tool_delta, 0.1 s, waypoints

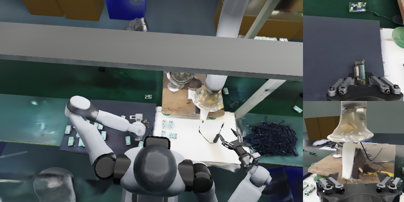R 481 1054 343, -32 26 91, 95 4 32, 90. L -30 1250 470, 14 86 48, 99 -13 -5, 23. Camera 1270, 1 89 46, 100 -2 0

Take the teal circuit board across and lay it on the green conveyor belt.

R498499499502497499500 L513510471500501500488
